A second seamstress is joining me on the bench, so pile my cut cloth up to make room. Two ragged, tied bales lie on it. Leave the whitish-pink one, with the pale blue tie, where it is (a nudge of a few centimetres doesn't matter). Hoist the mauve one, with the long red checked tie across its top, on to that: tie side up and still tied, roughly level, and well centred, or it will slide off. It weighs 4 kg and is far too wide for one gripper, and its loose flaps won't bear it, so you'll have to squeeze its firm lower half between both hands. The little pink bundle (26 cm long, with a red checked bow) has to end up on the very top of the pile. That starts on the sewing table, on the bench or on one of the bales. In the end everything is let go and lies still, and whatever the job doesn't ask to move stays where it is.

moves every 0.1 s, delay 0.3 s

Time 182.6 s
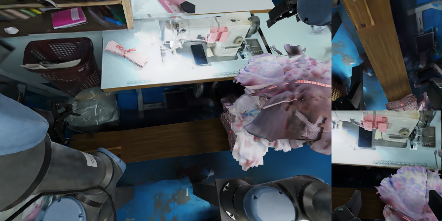C567 R591590363501593536597491521087 L422650294534593516513479597087

R422514511497488503500
R421515515498488503500
R420517518498488503500
R419521524498488502500
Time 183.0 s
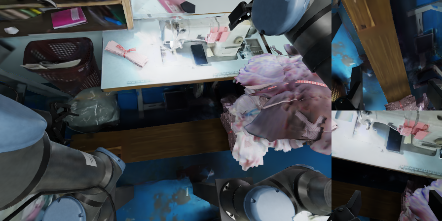C567 R562595365492595532594496535087 L421650294534593516512479597087

R419524527498487502500
R419529532499486502500
R419533535500486502500
R421538538500486502500
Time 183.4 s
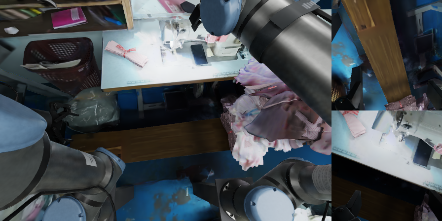C567 R533602372485595527587500549087 L421650294533593516512479597087

R423542539501486502500
R427549540501486502500
R430552540502486502500
R436557538502487502500
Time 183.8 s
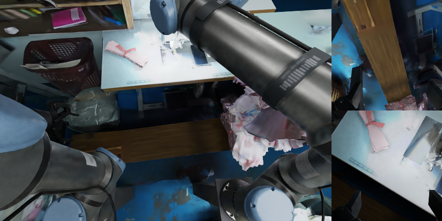C567 R504614385478595523577502563087 L421650294533593516512479597087

R440558536502487502500
R448560533502488502500
R453558531503489502500
R462556527503490502500
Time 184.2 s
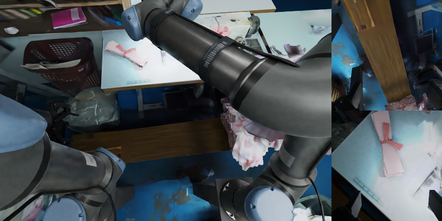C567 R479634400472594521565503576087 L421650294533593516512479597087

R466553524503491501500
R474545519502493501500
R479539516502494501500
R486527510501496501500
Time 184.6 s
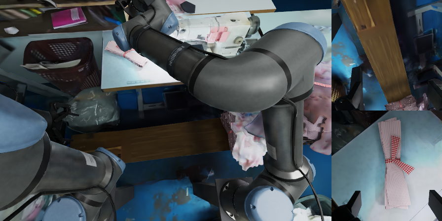C567 R463655411467592520555501584087 L421650294533593516512479597087

R491519507501497501500
R496508503
R498503501
hold
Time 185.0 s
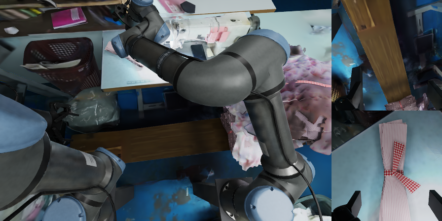C567 R456668416465591520549500587087 L421650294533593516512479597087

hold
R498504502
R497509503
R494518506
R492524507
R489529508500501500500
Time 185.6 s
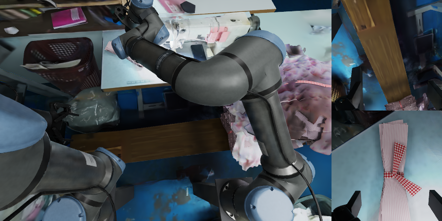C567 R455670417464591520548500588087 L421650294533593516512479597087

R488530508
R489527506
R491522505
R492518504
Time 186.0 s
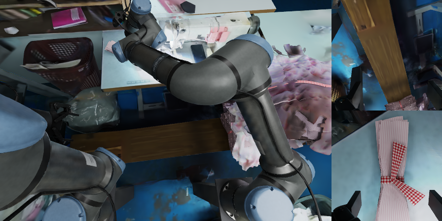C567 R453679420464591520549500587087 L421650294533593516512479597087

R492518504
R492518504
R492518503
R493515503
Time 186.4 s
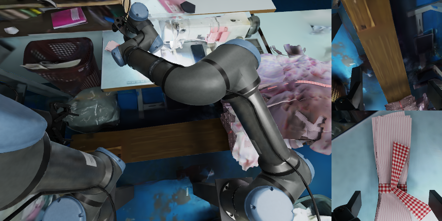C567 R450687422464591520549500587087 L421650294533593516512479597087

R494512502
R496506501
R497503500
hold
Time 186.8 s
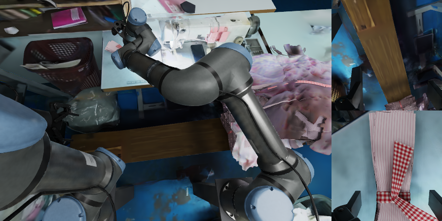C567 R448693423464591520549500587087 L421650294533593516512479597087

hold
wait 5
R500501499500501500460
R500503499500501500460
R500503499500500500460
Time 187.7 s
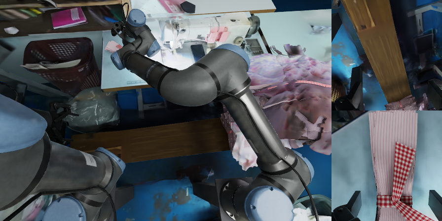C567 R447695423464591520549500587087 L421650294533593516512479597087

R500501499500500500460
R500501499500500500460
R500501499500500500460
R500501499500500499460
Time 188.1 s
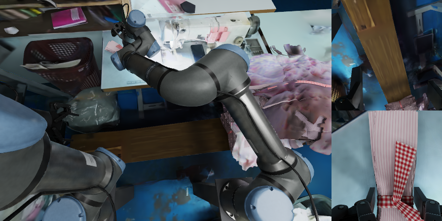C567 R447695423464591520549500587049 L421650294533593516512479597087

R500501499500500499460
R501501499500500500460
hold
hold
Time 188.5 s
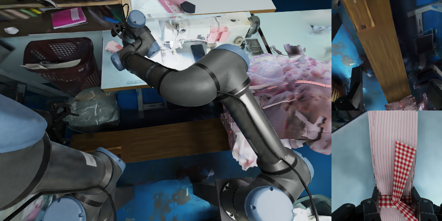C567 R446695423464591521549499587042 L421650294533593516512479597087

hold
hold
R501498501
R501496501
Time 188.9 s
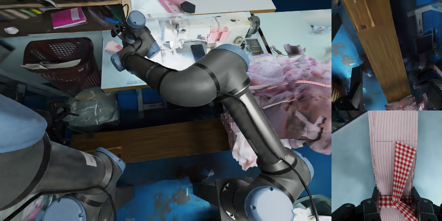C567 R446695423464591521549500587042 L421650294533593516512479597087

R501490501
R501484502
R501477501
R502473500
R503468497
R505467495
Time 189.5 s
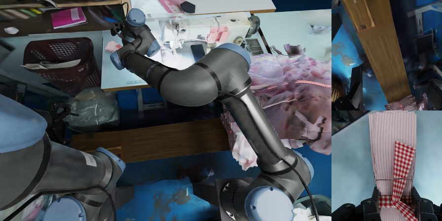C567 R447693423465591520549500587042 L421650294533593516512479597087

R507464491
R509463488
R512461482500501500490
R514461478
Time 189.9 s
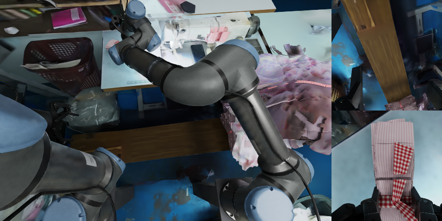C567 R448683421465591520549500587041 L421650294533593516512479597087

R517460473500502500490
R520459470501503500490
R524458467501504500490
R527459464501504501490
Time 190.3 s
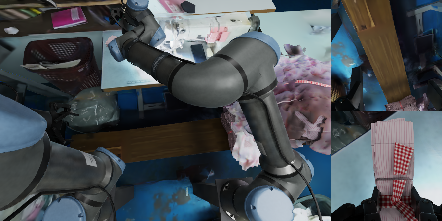C567 R453670414465592520550500586041 L421650294533593516512479597087

R531459462500504501490
R534460460500504501490
R537459459501504500490
R539460459501505500490
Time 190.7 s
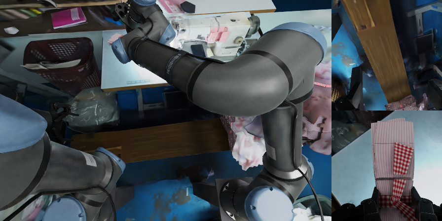C567 R463656402466592522554500584041 L421650294533593516512479597087

R540459460501506501490
R542459461500507501490
R545459463501507501490
R547458466501507500490
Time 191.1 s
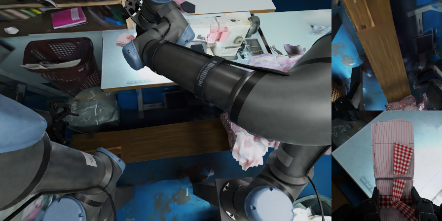C567 R477642387468591524559499581041 L421650294533593516512479597087

R548459469501508501490
R549459470501508501490
R552461473501509501490
R553462475501509500490
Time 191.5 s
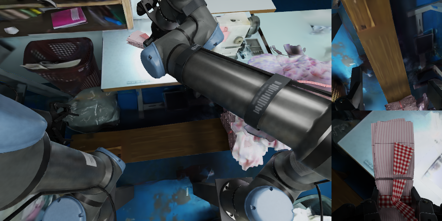C567 R493628374469591527566499575041 L421650294533593516512479597087

R556463478501510501490
R558464479501511501490
R561467481501511501490
R563469482501512501490
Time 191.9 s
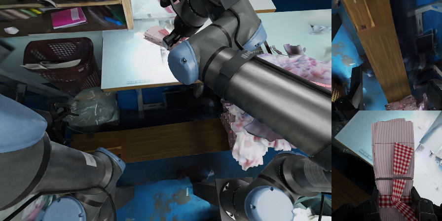C567 R512614364472591531574499568041 L421650294533593516512479597087

R566472483501512501490
R568474484501512501490
R571478485501512501490
R572480486502513501490
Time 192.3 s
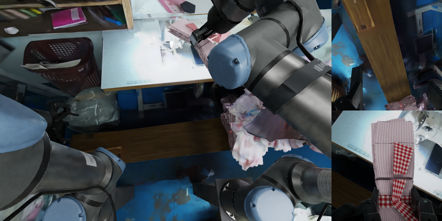C567 R534602357476590536582499557041 L421650294533593516512479597087

R574484486502513501490
R574486485502513501490
R575489484501513501490
R574490483501514500490
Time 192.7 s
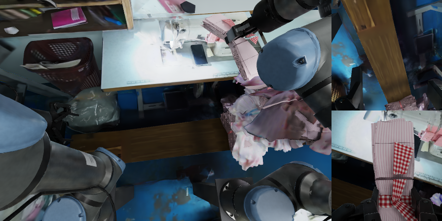C567 R560595351481589540590500543042 L421650294533593516512479597087

R572493483501514500490
R571495482502513500490
R568498481502513501490
R567499481502513500490
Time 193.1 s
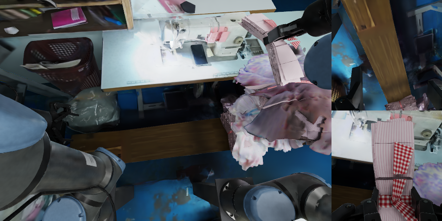C567 R587591346488589544596500527042 L421650294533593516512479597087

R563502481502512500490
R561503482502511500490
R556506483502511500490
R553508485501511500490
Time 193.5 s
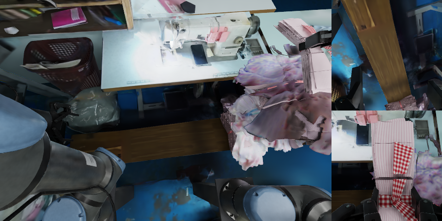C567 R612590339495588547599500510042 L421650294533593516512479597087

R548511487501509500490
R546513489501508500490
R541515491501507500490
R539516493501507500490
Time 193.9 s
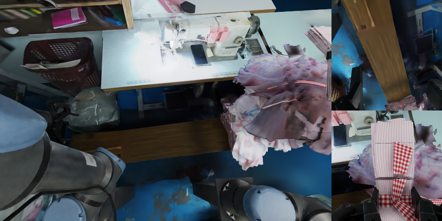C567 R633593333502587549600500497042 L421650294533593516512479597087

R534516495501506500490
R532517496501505499490
R526516497501504499490
R524515497501504500490
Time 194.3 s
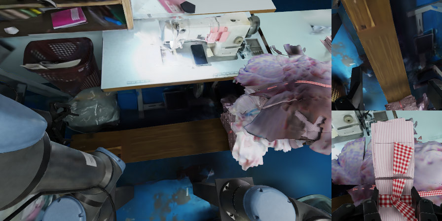C567 R648599330506587549599500487042 L421650294533593516512479597087

R518513498501503500490
R516512499500503500490
R510508500
R508505500
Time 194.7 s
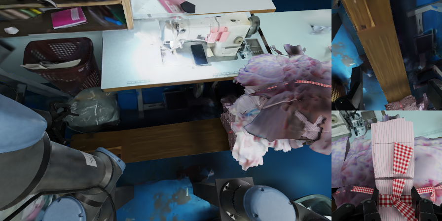C567 R657605328509587549598500482042 L421650294533593516512479597087

R504501501
R502500501
hold
hold
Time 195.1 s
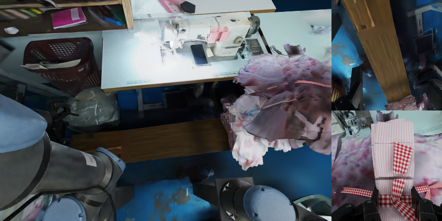C567 R661608328510587549598499480042 L421650294533593516512479597087

hold
R500502501
R500507500
R500512500
R500513501
R500509501
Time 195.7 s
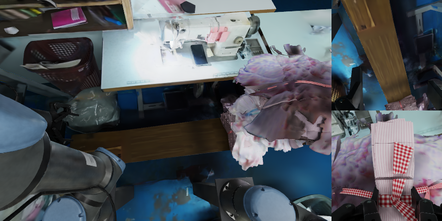C567 R661608328511587549598499480042 L421650294533593516512479597087

R500509501
R500509500
R500510501
R499506500
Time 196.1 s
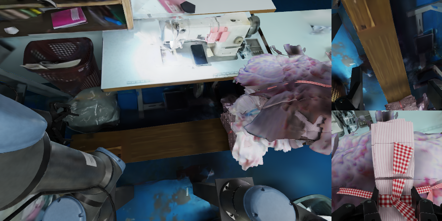C567 R661612328511587549598499480042 L421650294533593516512479597087

R499506501
R499506500
R500507501
R500507500
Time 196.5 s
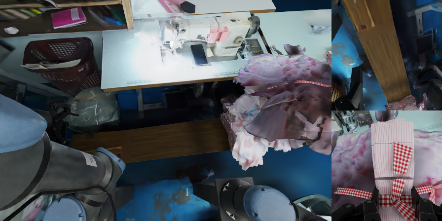C567 R661615328511587549598499480042 L421650294533593516512479597087

R500506501
R500505500
R500504501
R500505500
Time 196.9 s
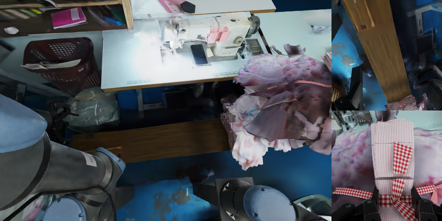C567 R661617329511587549598499480041 L421650294533593516512479597087

R500504500
R499504500
R500504501
R500504501
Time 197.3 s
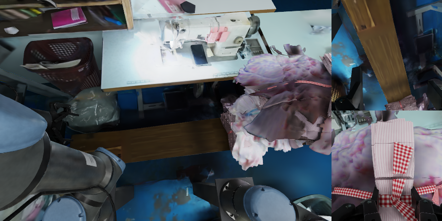C567 R661618329511587549598499480041 L421650294533593516512479597087

R500504500
R499503500
R500503500
R500503501
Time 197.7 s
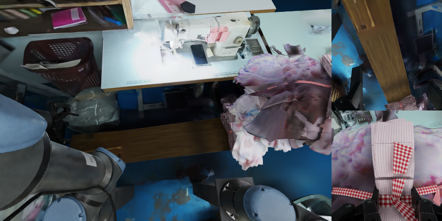C567 R661619329511587549598499480041 L421650294533593516512479597087

R500503500
R500503500
R500503500
R500504500
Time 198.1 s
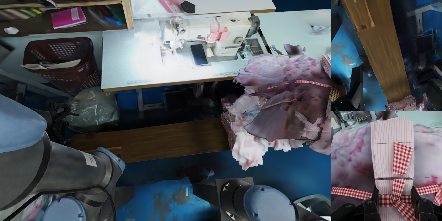C567 R661620329511587549598499480041 L421650294533593516512479597087

R499503500
R500502500
hold
hold
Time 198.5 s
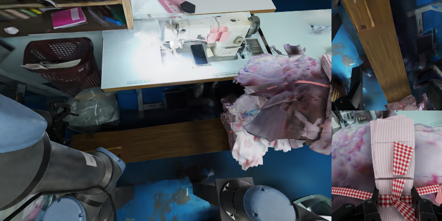C567 R661621329511587549598499480041 L421650294533593516512479597087

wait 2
R500504500
R500507500
R500510500
R500509500
R499506500
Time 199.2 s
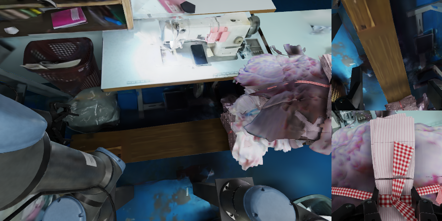C567 R661622329511587549598499480041 L421650294533593516512479597087

R499503499
R499502499
hold
hold
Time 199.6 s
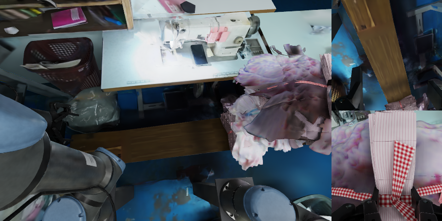C567 R661624329511586549598499480041 L421650294533593516512479597087

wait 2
R500501500500500500540
R500501500500500500540
R500501500500500500540
R500500500500500500535
R500499500500500500522
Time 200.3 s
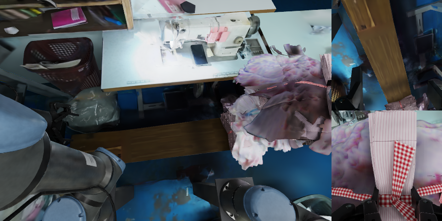C567 R661625329511586549598499480046 L421650294533593516512479597087

R500499500500500500510
hold
hold
hold
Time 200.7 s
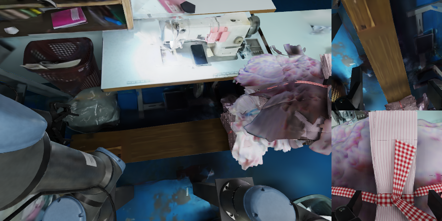C567 R661625329511587549598499480085 L421650294533593516512479597087

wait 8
R499495497
R499490494
R498480489
R497474485
R496467482
R496466481
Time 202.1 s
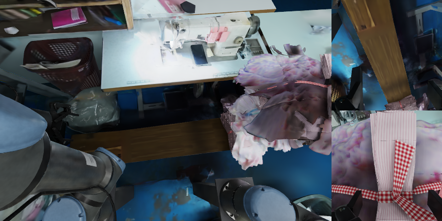C567 R661622328511587549598499480085 L421650294533593516512479597087

R495461478
R494458476
R494458477
R495463480
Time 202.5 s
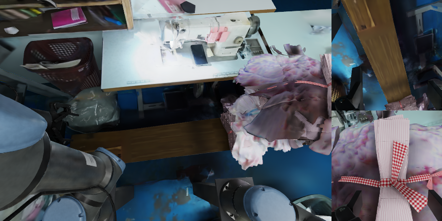C567 R659611321511587549598499480085 L421650294533593516512479597087

R496474485
R498482489
R499492495
R500496498
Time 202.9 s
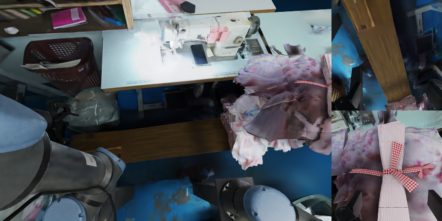C567 R657597313511587549598499480085 L421650294533593516512479597087

hold
hold
hold
hold
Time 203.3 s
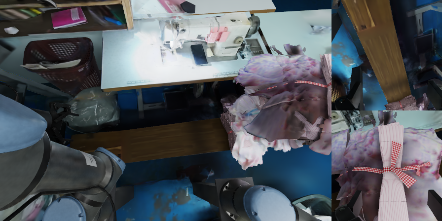C567 R657593311511587549598499480085 L421650294533593516512479597087

hold
hold
hold
hold
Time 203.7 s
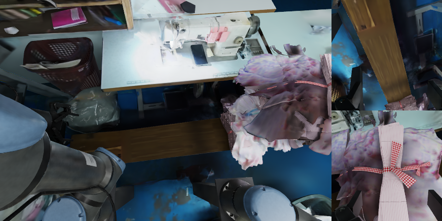C567 R657593311511587549598499480085 L421650294533593516512479597087

hold
hold
hold
hold
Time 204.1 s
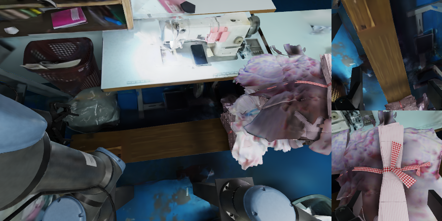C567 R657593311511587549598499480085 L421650294533593516512479597087

done
